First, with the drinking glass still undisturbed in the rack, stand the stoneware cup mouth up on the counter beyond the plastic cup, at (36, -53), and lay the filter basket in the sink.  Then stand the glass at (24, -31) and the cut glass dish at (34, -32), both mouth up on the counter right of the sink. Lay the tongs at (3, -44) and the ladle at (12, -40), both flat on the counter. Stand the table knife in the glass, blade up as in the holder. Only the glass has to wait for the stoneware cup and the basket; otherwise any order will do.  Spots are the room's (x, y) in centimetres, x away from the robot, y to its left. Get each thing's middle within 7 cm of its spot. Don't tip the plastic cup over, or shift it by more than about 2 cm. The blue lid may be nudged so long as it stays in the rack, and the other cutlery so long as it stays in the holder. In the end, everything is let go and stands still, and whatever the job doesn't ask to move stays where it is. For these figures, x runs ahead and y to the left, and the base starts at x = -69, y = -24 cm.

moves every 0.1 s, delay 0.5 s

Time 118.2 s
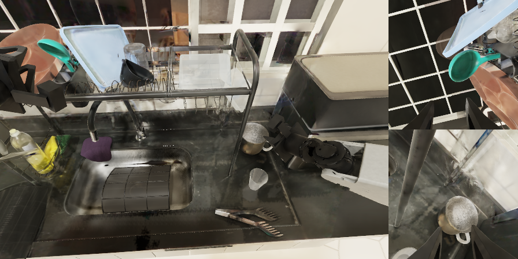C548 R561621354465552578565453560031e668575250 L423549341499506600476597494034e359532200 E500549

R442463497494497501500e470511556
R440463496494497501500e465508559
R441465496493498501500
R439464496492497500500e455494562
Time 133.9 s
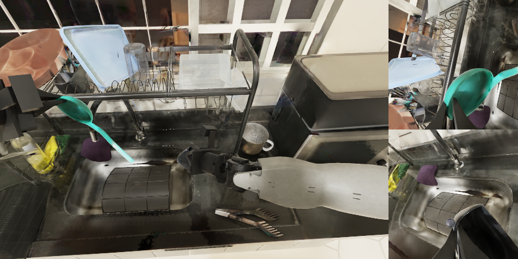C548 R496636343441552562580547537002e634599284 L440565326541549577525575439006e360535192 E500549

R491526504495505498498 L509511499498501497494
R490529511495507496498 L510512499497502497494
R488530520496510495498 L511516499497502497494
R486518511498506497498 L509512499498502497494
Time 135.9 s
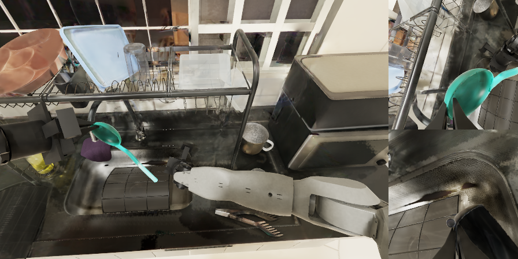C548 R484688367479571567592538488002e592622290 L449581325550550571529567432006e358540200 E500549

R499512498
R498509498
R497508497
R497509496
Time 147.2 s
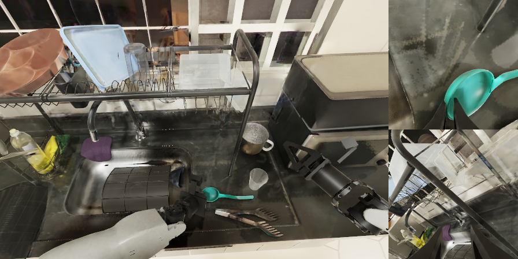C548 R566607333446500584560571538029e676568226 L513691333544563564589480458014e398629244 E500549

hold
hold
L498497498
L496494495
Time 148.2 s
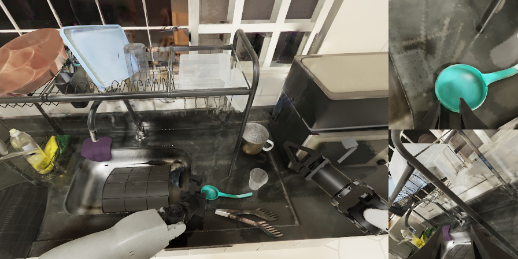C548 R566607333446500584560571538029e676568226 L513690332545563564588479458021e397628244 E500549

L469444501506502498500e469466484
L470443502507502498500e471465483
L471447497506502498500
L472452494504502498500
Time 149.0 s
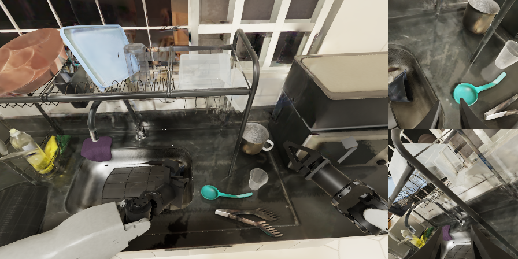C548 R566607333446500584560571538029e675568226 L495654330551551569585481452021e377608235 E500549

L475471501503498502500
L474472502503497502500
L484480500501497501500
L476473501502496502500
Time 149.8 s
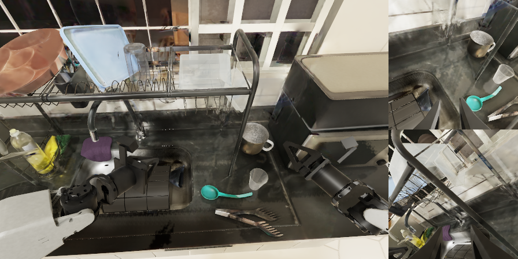C548 R566607333446500584560571538029e675568226 L474622330551542575586484451021e361576226 E500549

L464460503504494502500
L456451503505493503500e499429474
L450447505506492504500e503424470
L449448504505492504500e508424467
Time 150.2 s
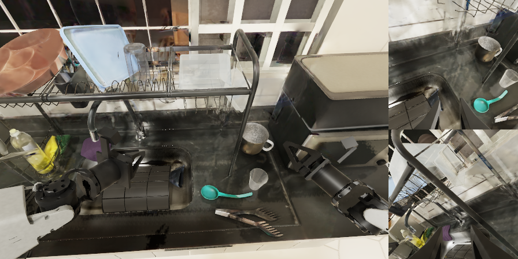C548 R566607333446500584560571538029e675568226 L466613331547541579588487455021e358563222 E500549

L449447507503492504500e510432466
L448439514504492505500e512440467
L450434522504493505500e511455472
L453439527502494505500e508471480
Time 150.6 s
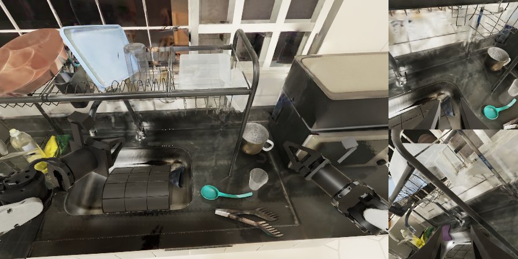C548 R566607333446500584560571538029e676568226 L454599333540536584591490460021e357547215 E500549

L461448529502495505500
L470458527501496503500
L482478531498498502500
L492493535497500501500
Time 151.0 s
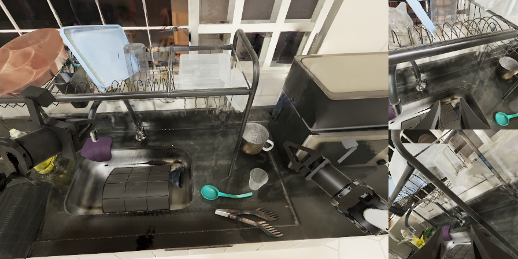C548 R566607333446500584560571538029e676568226 L440583335533536587594494467021e359528206 E500549

L500503527
L502512521497501499500
L502508520497502501500
L503504520
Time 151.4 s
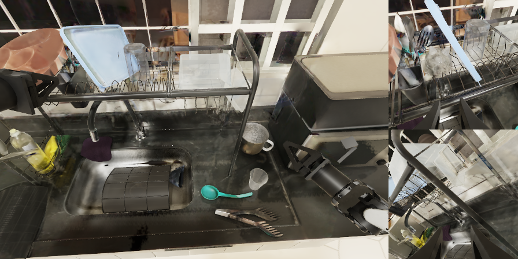C548 R566607333446500584560571538029e676568226 L425563346525536590596501473021e361523203 E500549

L501507517498501499500
L503507513
L502504509
L501501508
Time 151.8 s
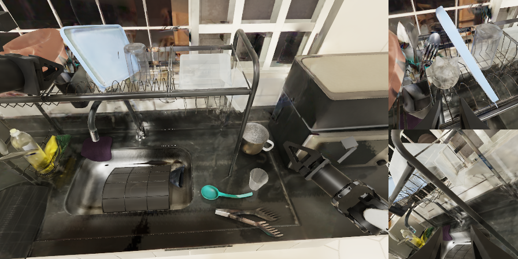C548 R566607333446500584560571538029e676568226 L424563356526539588596501471021e358534213 E500549

L501502507499500500500
L499500508
L501501508499501500500
L501501508
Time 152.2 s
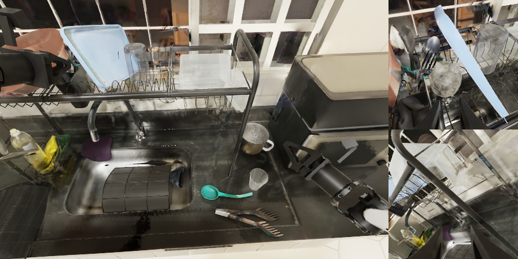C548 R566607333446500584560571538029e676568226 L425565363528541587595500470021e357546220 E500549

L501499506
L501497503
L500497501
L498497501
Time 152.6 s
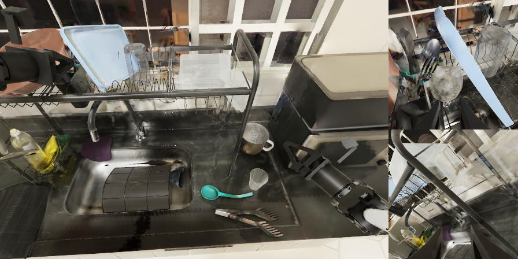C548 R566607333446500584560571538029e676568226 L425566365527542587595501470021e357552223 E500549

L498497501
L498497500
L499497500
L500498500
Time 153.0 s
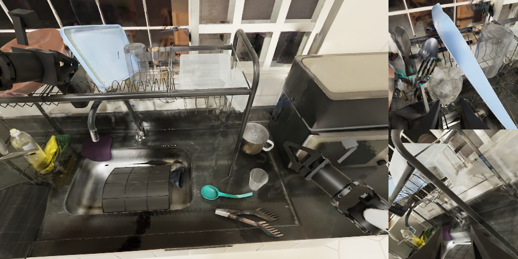C548 R566607333446500584560571538029e676568226 L426568367528542586595500469021e358557226 E500549

L500498500
L500498500
L500498500
L500498500
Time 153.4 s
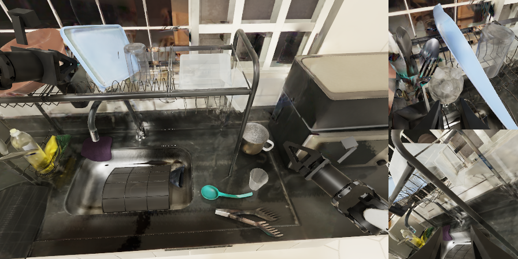C548 R566607333446500584560571538029e676568226 L426567367528542586595500469021e358557226 E500549

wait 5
L501501502501500499505
L502503505503500499505
L504508509505500498500
L506513512505500497500
L509516513502501498500
L510512514501501498500
L511507512
L512504509
L513502506
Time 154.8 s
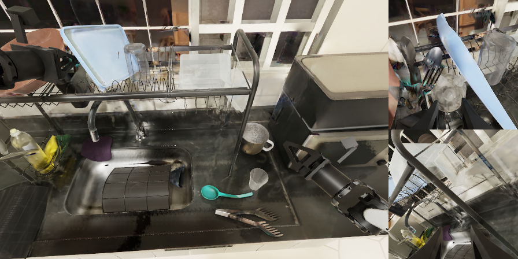C548 R566607333446500584560571538029e676568226 L426567370528536589595502470025e358560227 E500549

L513501505
L511502505
L510505505
L508508508498498500500
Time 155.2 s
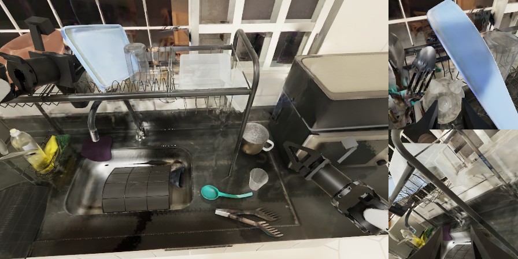C548 R566607333446500584560571538029e676568226 L429571374529534589595500469025e360569232 E500549

L505510511498498501500
L505510514498498500500
L504501513
L502496510
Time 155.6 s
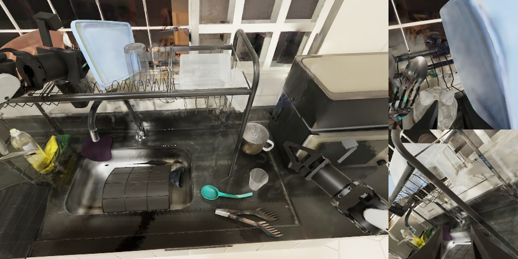C548 R566607333446500584560571538029e676568226 L433569377530532590595500468025e363576237 E500549

L501498508500498500500
L500501508
L502501508500498499500
L503501507
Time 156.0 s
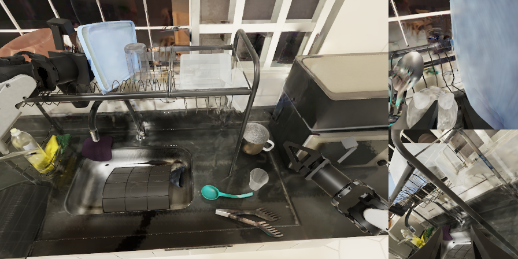C548 R566607333446500584560571538029e676568226 L435574380527535590596500471025e365581241 E500549

L501503507
L500505507499498500500
L500507504
L500509502
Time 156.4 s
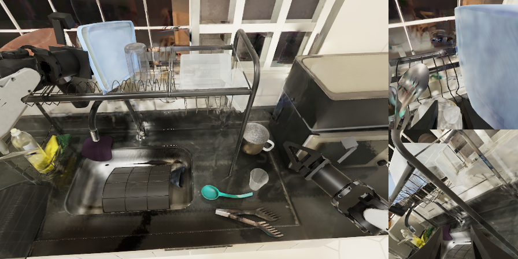C548 R566607333446500584560571538029e676568226 L434572384524534591597501474025e367584245 E500549

L500510501
L500510501
L500511501
L500510501
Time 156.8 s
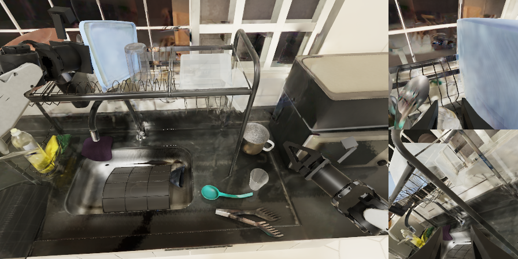C548 R566607333446500584560571538029e676568226 L435569386523531592597500475025e369586247 E500549

L500509501
L500509501
L499509501
L500509501
L500509501
L499509501
L500509501
L499509500497500501535
L497509500497499501535
L495510499497499501523
L495502497498499500500
L494499498497499501500
L493499500497499501500
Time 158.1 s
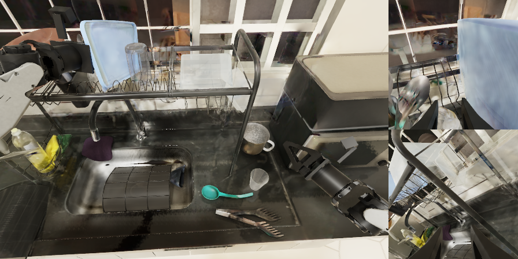C548 R566607333446500584560571538029e676568226 L435569386523532592597500475031e369586248 E500549

L493500502494500501500e498489505
L493501504492500502500e499487509
L494499504490500503500
L497496503490500503500
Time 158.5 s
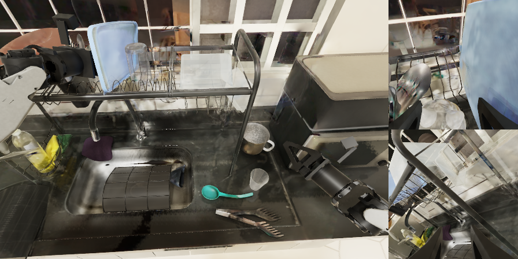C548 R566607333446500584560571538029e676568226 L434574386522536591597500477059e369586248 E500549

L500497503493500502500
L504500502497500500500e498485505
L503503501e494482500
L498498500500500500500
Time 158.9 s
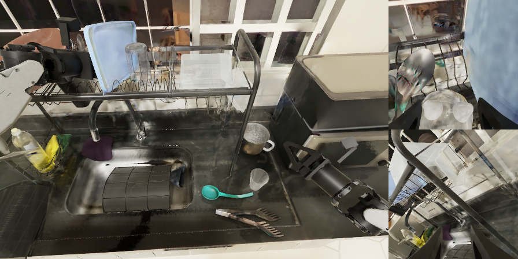C548 R566607333446500584560571538029e676568226 L431578387520547586597500477059e369584249 E500549

L496496500
L498499500
Le497490499
Le497490499
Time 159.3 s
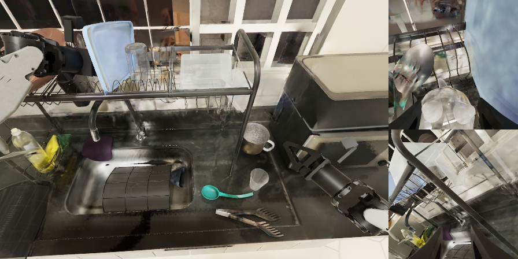C548 R566607333446500584560571538029e676568226 L432580388519555581597500477059e370582253 E500549

L499498500
L499497500
hold
hold
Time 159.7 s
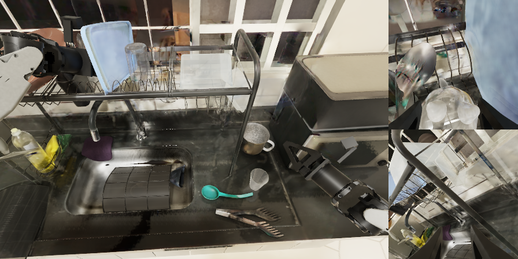C548 R566607333446500584560571538029e676568226 L431580388519555581597500478059e369579253 E500549

L500498500
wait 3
L501499502
L502499503
L502499503
L500499502e500495502
Le499494501
L499498501
L499497501
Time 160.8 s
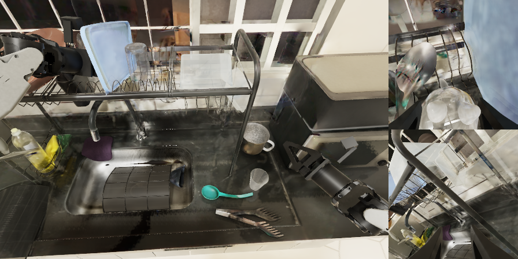C548 R566607333446500584560571538029e676568226 L431580388519555581597500477059e368577252 E500549

L499498501
L499498501
L499498500
L500498500
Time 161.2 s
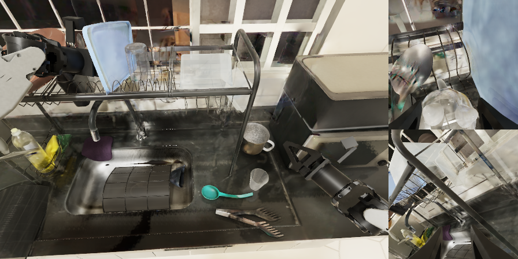C548 R566607333446500584560571538029e676568226 L432580388519556581597500477059e368577253 E500549

L499498500
L500498500
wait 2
L500499500500500500492
L500499500500500500492
L500499500499500500485
L501499500499500500487
L500498500500500500492
L499499500500500500492
L500499500500500500492
hold
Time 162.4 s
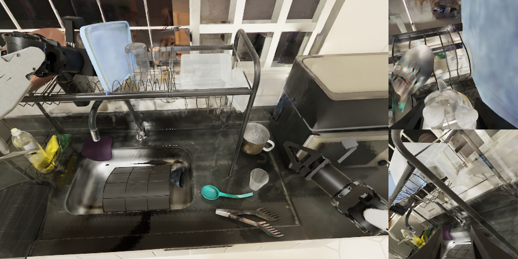C548 R566607333446500584560571538029e676568226 L431580388519555581597500477052e368577253 E500549

L501496499
L501493499
L501487499
L501481498
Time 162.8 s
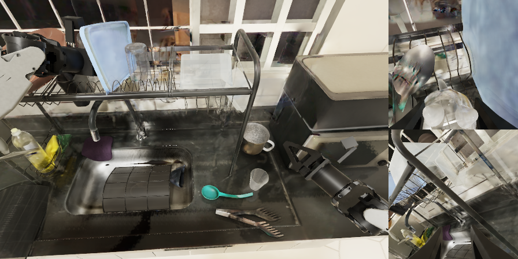C548 R566607333446500584560571538029e676568226 L431580388519555581597500477052e368577253 E500549

L501473498e497482502
L500467497e496479502
L497455496
L496447496
L497448496503500500490
L499452494
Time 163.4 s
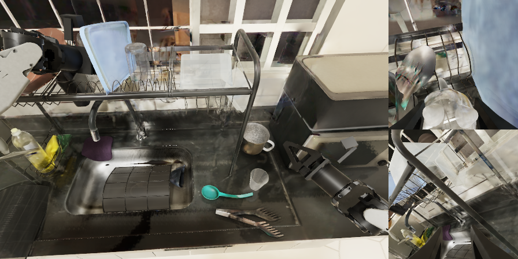C548 R566607333446500584560571538029e676568226 L431579388519557580597500478052e368575254 E500549

L497451492e497476501
L495447492e496473500
L493450492e495472498
L491452493503499501490
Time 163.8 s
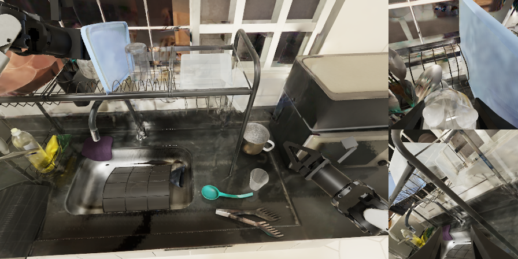C548 R566607333446500584560571538029e676568226 L430568387518558580598500478052e367570254 E500549

L492465496503499501490
L496478498
L499488499
L500495499
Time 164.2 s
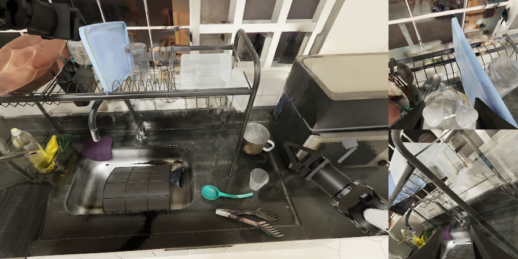C548 R566607333446500584560571538029e676568226 L431554383520558579597499476052e366564256 E500549

L500496499
L500495499
L500494500
L501495500
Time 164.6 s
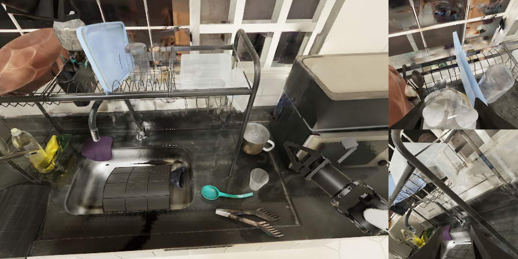C548 R566607333446500584560571538029e676568226 L428544382519557580597500477052e366558255 E500549

L501495500
L500496500
L500497500
L500498500
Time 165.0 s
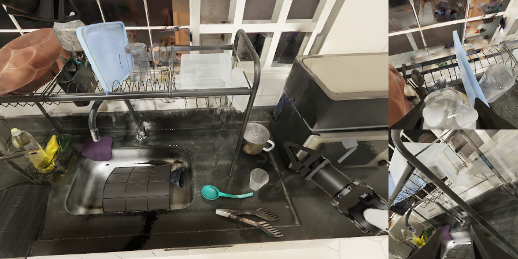C548 R566607333446500584560571538029e676568226 L428545382519557580597500477052e365558255 E500549

hold
hold
R500498500501500500540 L497497495502500499490
R500498500501500500540 L495495489504500499490
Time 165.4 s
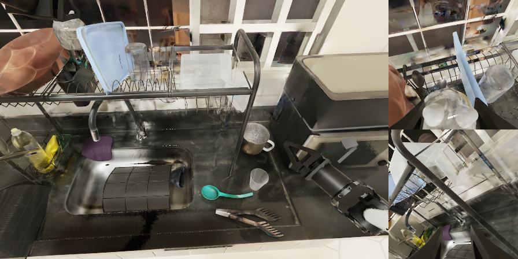C548 R566607333446500584560571538029e676568226 L428544382519557580597500477052e365558255 E500549

R500499500500500500540 L489498477505501497490
R500499500500500500527 L487501468504503495490
R500499500500500500515 L486503474502502497490
R500499500500500500505 L484509475500501496490
L490511472499503492490
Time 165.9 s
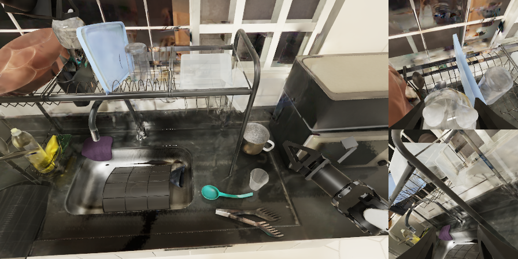C548 R566607333446500584560571538053e676568226 L428543381519555581597499477052e364558252 E500549

L490516465497505491490
L487513477497502495490
L489513478498501494490
L498513472500504491490
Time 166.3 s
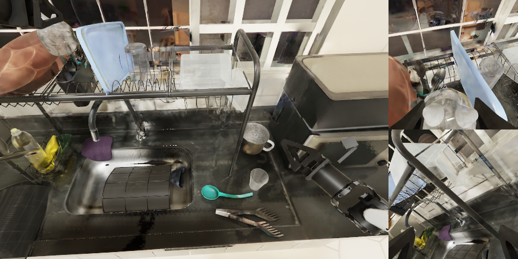C548 R566607333447500584560571538089e676568226 L423542371525549584596495474052e360555237 E500549

L497519465499506489490
L499522467501504490490
L507520470504504490490
L513519471504505491490
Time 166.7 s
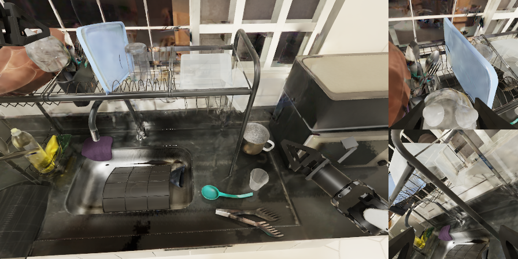C548 R566608333447500585560571538089e676568226 L421546360535547581594484469052e357551221 E500549

L517520472504505491490
L516519474506505490490
L518519473506505490490
L520522478503504489490
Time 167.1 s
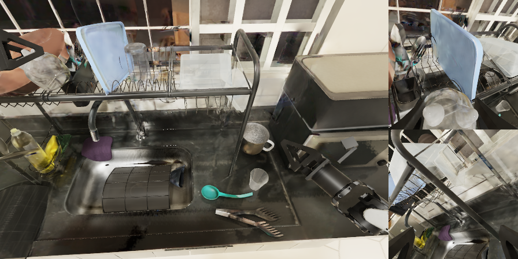C548 R566608333447500585560571538089e676568226 L421552349548538579588471461052e357546205 E500549

L524523484502505489490
L526523488501505489490
R494500499499499502500 L530523493499504489490
R488502498499499504500 L531524497497504488490
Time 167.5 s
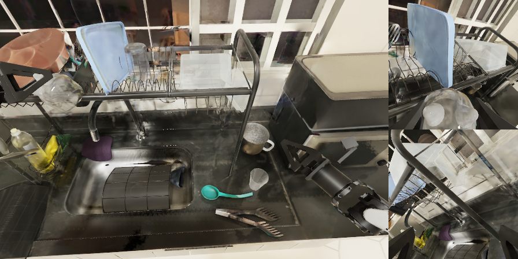C548 R566608333447500585560571538089e676568226 L429560338558523578579463451052e359543194 E500549

R484503497498498505500 L533524500497505488490
R487502497498498504500 L525518500498504492490
R480503497498497506500 L525518500498503492490
R471506495497496509500 L527520500498503489490
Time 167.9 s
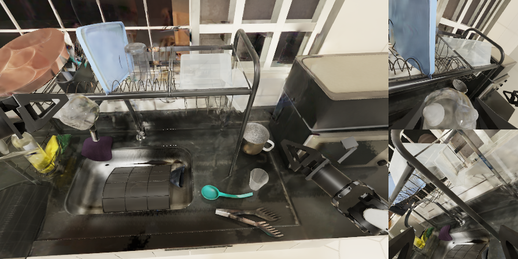C548 R566608333446500584559571538089e675568226 L436568332564511576571455446052e359544193 E500549

R463509494495495510500 L531524499497504488490
R471506495497495508500 L525521498497504492490
R472505496497496508500 L524518500497504492490
R470508495496496509500 L526519501498503489490
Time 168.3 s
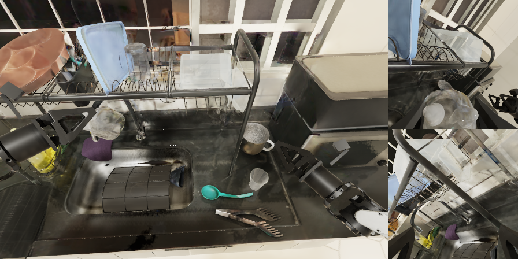C548 R561609332445498583554575538089e674573229 L447577333569504573562445444052e357548202 E500549

R463509493495494511500 L529526501497503488490
R470506494497495508500 L526522498496504492490
R472506496497496508500e485528507 L524519499497504492490
R469507495496496509500e482532506 L526518500499503490490
